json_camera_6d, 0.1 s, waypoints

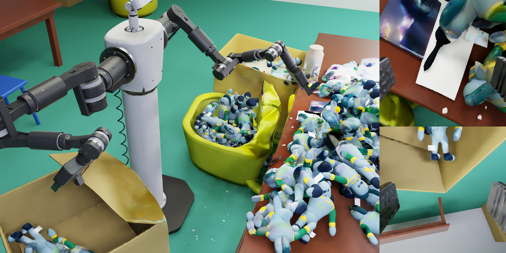R -448 196 1374, -62 59 52, -38 36 -85, 72. L 599 -187 2006, 57 73 37, 9 40 -91, 80. Camera 1767, 0 -83 -56
{"right": {"position": [-0.448, 0.196, 1.374], "rotation": [0.691, 0.723, -0.001, -0.378, 0.360, -0.853], "gripper": 0.072}, "left": {"position": [0.599, -0.187, 2.006], "rotation": [0.813, -0.559, -0.162, 0.091, 0.396, -0.914], "gripper": 0.080}}

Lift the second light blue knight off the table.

{"right": {"position": [-0.448, 0.196, 1.374], "rotation": [0.698, 0.716, -0.004, -0.372, 0.358, -0.856], "gripper": 0.073}, "left": {"position": [0.587, -0.171, 1.989], "rotation": [0.765, -0.332, -0.551, -0.361, 0.488, -0.795], "gripper": 0.080}}
